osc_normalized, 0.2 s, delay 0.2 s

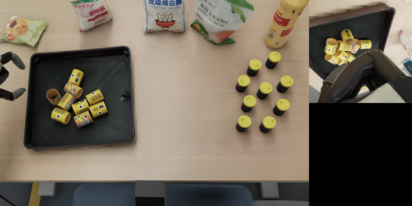R 371 -346 248, 36 72 -60, 84 3 54, 105, tips -26 64 141, -33 159 141, -32 75 86, -48 77 74, -62 75 62. L 374 322 148, 31 -54 -78, 94 4 34, 44, tips 3 90 125, 20 129 145, 21 76 82, 37 80 72, 54 79 61. Camera 6 -17 867, 39 3 -92, 2 -100 -3

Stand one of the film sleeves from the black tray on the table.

[0.000, 0.000, 0.000, 0.000, 0.000, 0.000, -1.00, 0.000, 0.000, 0.000, 0.000, 0.000, 0.000, 0.000, 0.000, 0.000, 0.000, 0.000, 0.000, 0.000, 0.000, 0.000, 0.037, -0.044, -0.052, 0.041, 0.080, -0.079, 0.19, 0.000, 0.000, 0.000, 0.000, 0.000, 0.000, 0.000, 0.000, 0.000, 0.000, 0.000, 0.000, 0.000, 0.000, 0.000]
